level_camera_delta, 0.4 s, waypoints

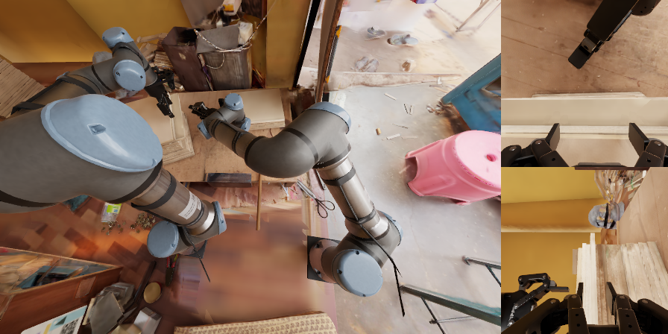R -351 601 593, -92 0 39, 0 100 0, 33. L -430 555 547, 0 100 0, 30 0 -95, 88. Camera 765, -7 92 39, 100 7 0

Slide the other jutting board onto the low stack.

R489502461500464500501 L500500500
